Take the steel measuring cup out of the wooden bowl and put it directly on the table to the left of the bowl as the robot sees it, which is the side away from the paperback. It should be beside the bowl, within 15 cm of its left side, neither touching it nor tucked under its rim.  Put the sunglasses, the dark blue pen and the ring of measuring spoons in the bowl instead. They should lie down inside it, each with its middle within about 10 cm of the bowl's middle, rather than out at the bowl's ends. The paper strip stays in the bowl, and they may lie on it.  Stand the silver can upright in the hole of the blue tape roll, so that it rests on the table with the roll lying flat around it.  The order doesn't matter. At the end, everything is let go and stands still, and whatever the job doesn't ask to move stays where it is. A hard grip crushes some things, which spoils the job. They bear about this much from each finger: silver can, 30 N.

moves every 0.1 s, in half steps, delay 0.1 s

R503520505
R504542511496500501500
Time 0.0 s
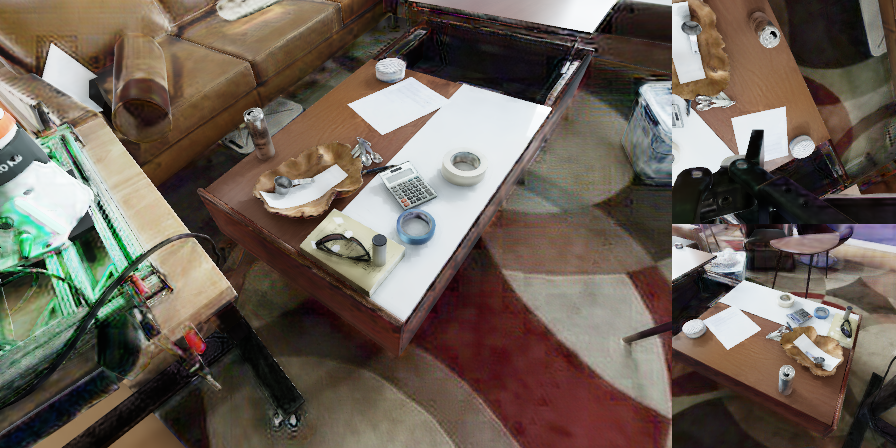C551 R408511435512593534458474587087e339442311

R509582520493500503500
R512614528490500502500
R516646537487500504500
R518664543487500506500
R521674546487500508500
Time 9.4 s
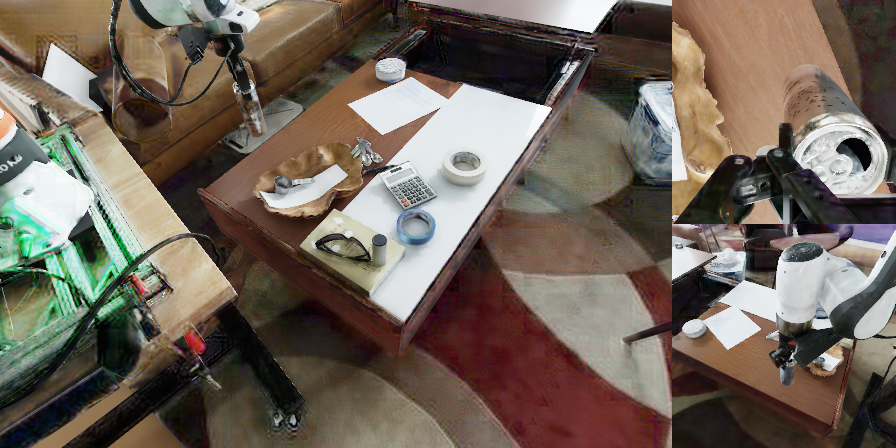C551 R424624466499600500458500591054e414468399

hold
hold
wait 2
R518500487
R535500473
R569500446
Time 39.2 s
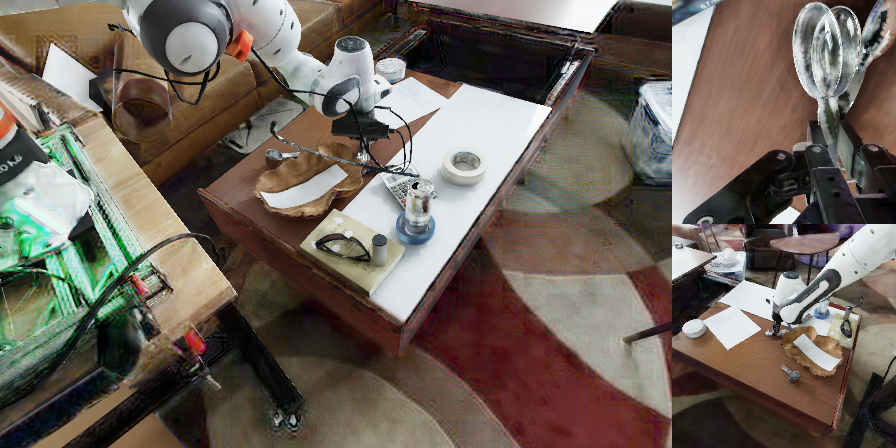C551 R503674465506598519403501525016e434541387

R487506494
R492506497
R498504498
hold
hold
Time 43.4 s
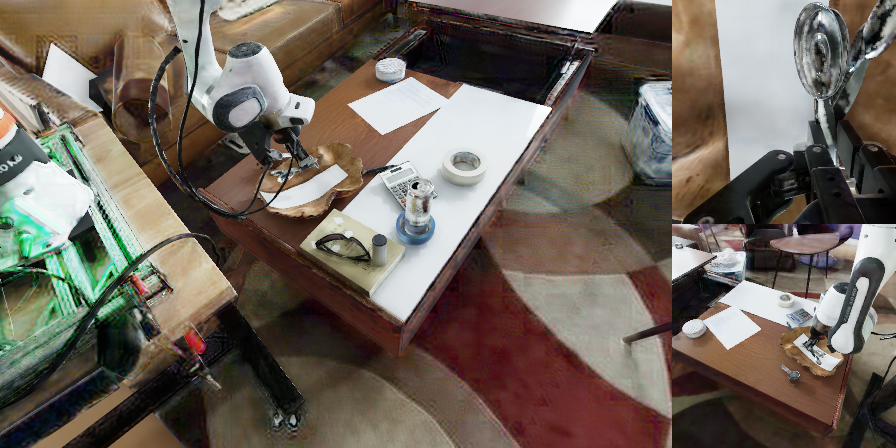C551 R459660430513599510450498586015e428498401

R519552497499506494490
R525552506499504492490
R526542512499502492490
R526532512499502492490
R524524512499500492490
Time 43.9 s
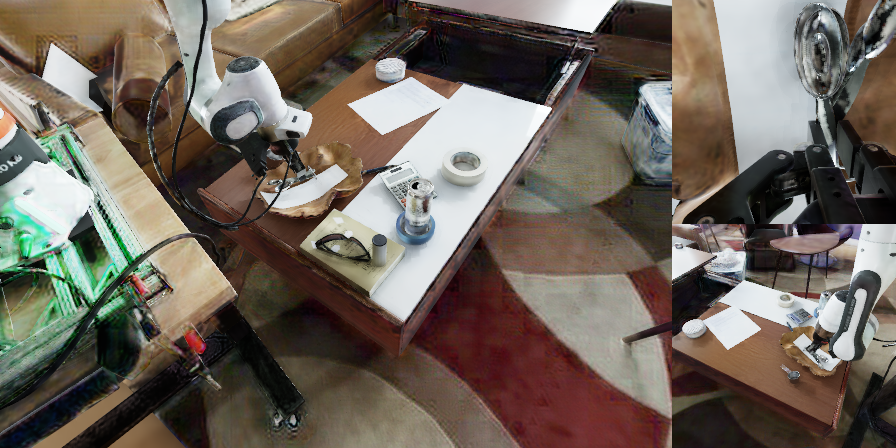C551 R457666427513599509453498588015e428503402

R524518512499500492490
R522516512499500492490
R522516512499500494490
R519514511
R513512508
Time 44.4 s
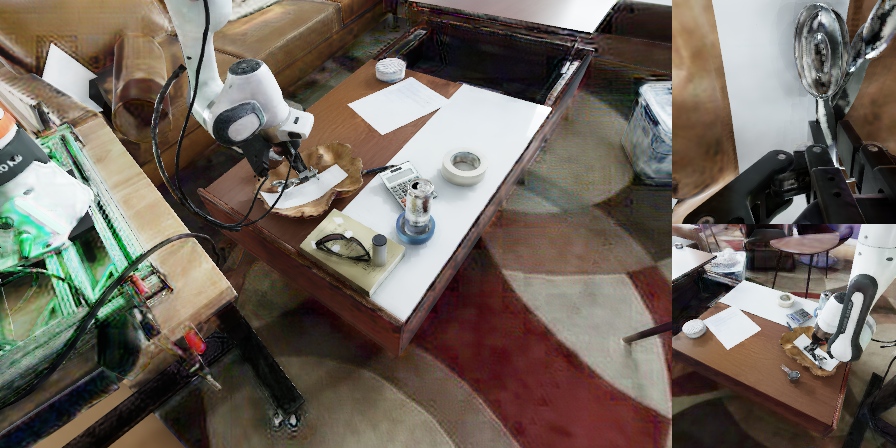C551 R459668429516598509454499589015e427505403

R508508503
R504504499
hold
R501496496
R498496498
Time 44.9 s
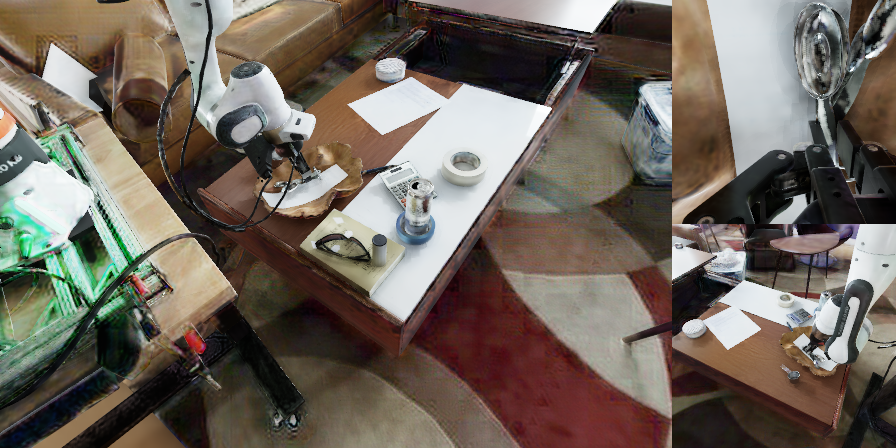C551 R461669429517598509454500589015e426507404

R496496497
R496496497
R496496497
R496496497
R496496497
R496496497
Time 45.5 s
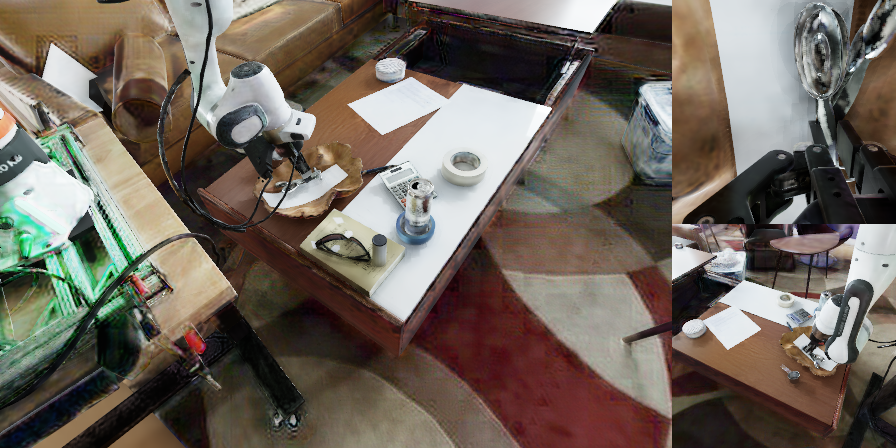C551 R461669429517598509453500588015e426507404

R496496497500500500518
R496496497500500500518
R496496499500500500518
R498496500502500500510
R498496502
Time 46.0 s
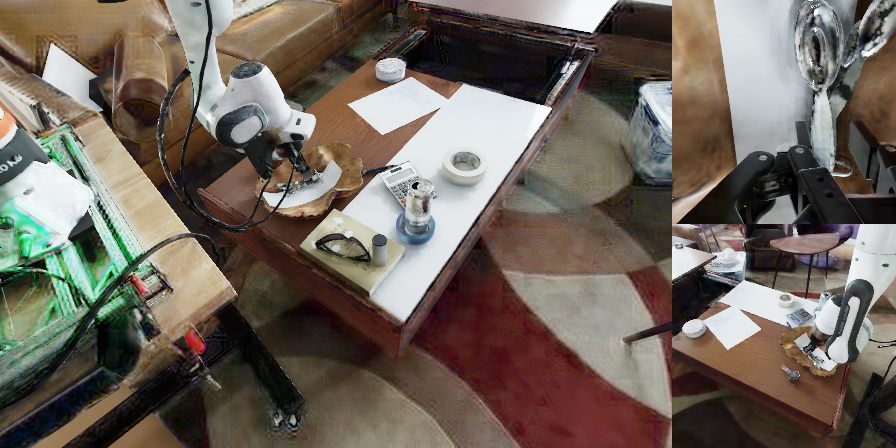C551 R460669429517598508453501588033e426507404

hold
hold
hold
hold
hold
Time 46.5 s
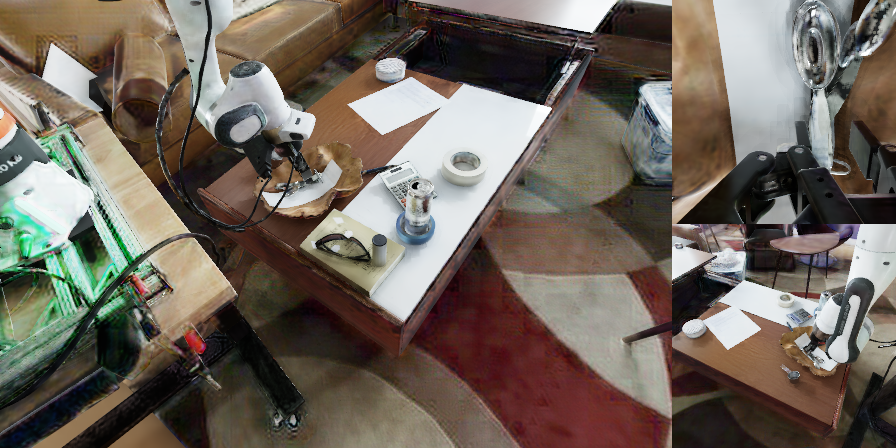C551 R460669429517598509453500588033e427506403

hold
R498482498
R494464497
R491442495
R487424494
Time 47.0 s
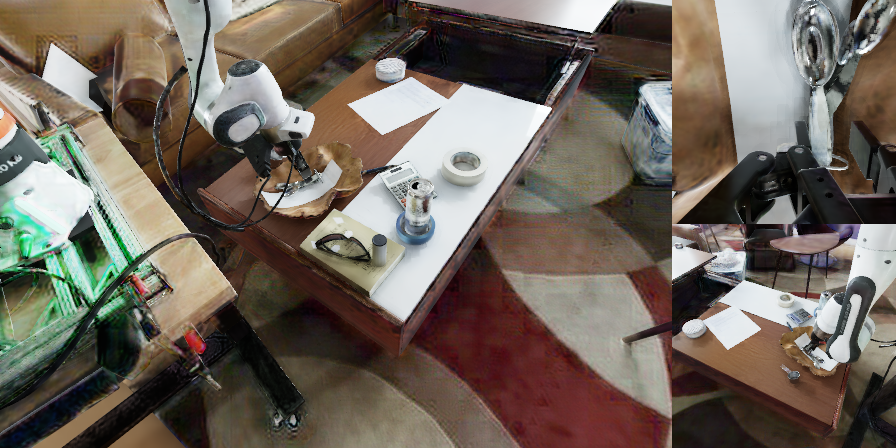C551 R460666429518598510453500588033e427503403

R516414499497506504500
R548412503497512506500
R597440513495522509500
R634468521494528513500
R659494529494532513500
